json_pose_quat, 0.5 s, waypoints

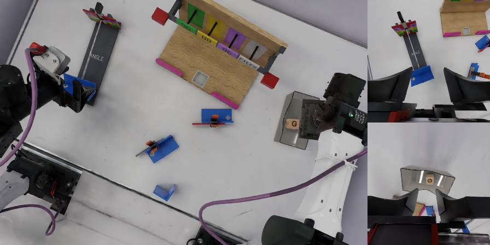R 451 -344 101, 12 -34 -93, -96 -28 -2, 50. L 307 268 164, 77 -24 -59, -24 -97 8, 91. Camera 288 -41 865, 3 1 -100, 39 -92 0
{"right": {"position": [0.451, -0.344, 0.101], "rotation": [0.101, 0.785, -0.592, 0.151], "gripper": 0.050}, "left": {"position": [0.307, 0.268, 0.164], "rotation": [0.089, 0.888, -0.090, 0.442], "gripper": 0.091}}

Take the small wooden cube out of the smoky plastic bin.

{"right": {"position": [0.441, -0.347, 0.032], "rotation": [0.109, 0.790, -0.587, 0.141]}}
